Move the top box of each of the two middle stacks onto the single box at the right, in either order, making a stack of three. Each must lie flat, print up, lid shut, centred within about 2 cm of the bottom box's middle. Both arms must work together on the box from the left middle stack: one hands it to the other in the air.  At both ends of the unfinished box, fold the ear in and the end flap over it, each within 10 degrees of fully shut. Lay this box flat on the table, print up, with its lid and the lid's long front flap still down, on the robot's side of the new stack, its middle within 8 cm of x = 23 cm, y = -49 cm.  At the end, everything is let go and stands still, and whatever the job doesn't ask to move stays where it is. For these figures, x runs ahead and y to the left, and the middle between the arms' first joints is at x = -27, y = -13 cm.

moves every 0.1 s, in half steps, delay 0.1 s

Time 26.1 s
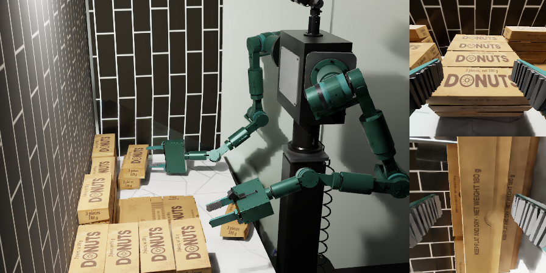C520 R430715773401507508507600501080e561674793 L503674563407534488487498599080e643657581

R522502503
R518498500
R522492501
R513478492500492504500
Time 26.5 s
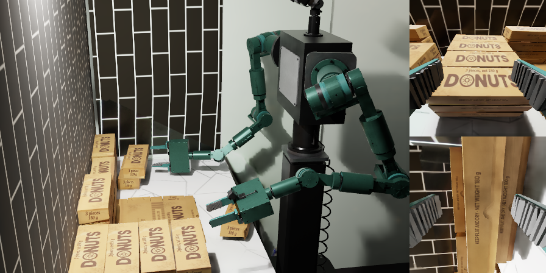C520 R436714773401506508506600501080e566674794 L503674563407534488487498599080e643657581

R502468480499484508500
R499464476499482510500
R499462476501482510500
R488480486501490506500
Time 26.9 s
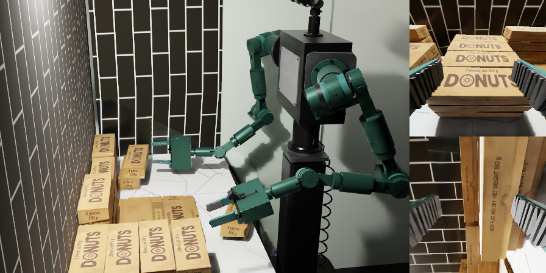C520 R436707769400500498500600500080e567674800 L503674563407534488487498599080e643657581

R476500497
R472502499
R476500497
R480500498
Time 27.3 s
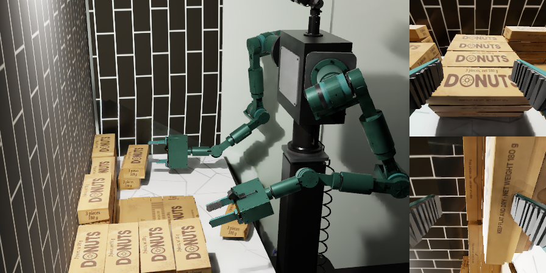C520 R432706768400499495499600500080e562674802 L503674563407534488487498599080e643657581

R480500500
R480502500
R482502498
R484500498
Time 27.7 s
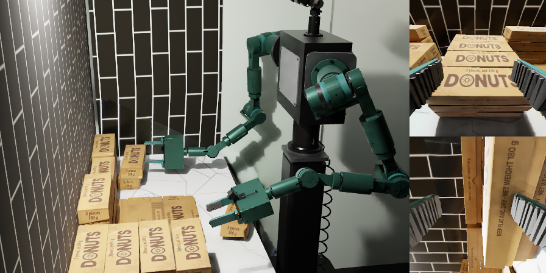C520 R428707767400499495499600500080e558674802 L503674563407534488487498599080e643657581

R488500501
R498500500
R508500499
R510500501
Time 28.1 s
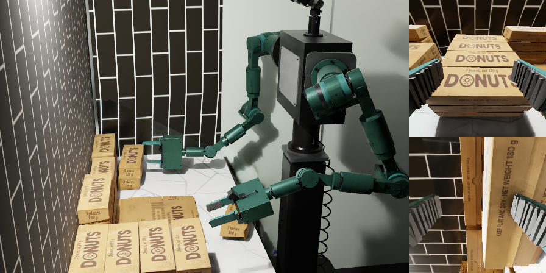C520 R426707767400499495499600500080e556674801 L503674563407534488487498599080e643657581

R510500501
R508500501
R508502501
R508500501
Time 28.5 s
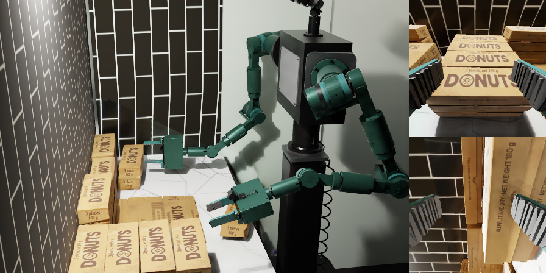C520 R428706767400499494499600500080e558674802 L503674563407534488487498599080e643657581

R506500501
R506500501
R506500501
R506502501
